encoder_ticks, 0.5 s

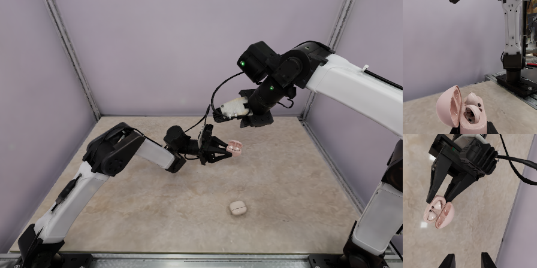R joints 46 98 110 -73 8 -64, 300 -126 295, 43 26 -86, 84 24 49, 23. L joints -44 147 91 80 65 -16, 302 -97 165, -34 -93 17, -94 33 -9, 20. Camera -179 -11 642, 77 1 -64, 1 -100 -1
2572,3165,3304,1223,2133,1319,23,1553,3718,3080,2953,2784,1868,20

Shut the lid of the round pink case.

2566,3069,3232,1236,1956,1350,22,1503,3517,2839,2972,2794,1963,13
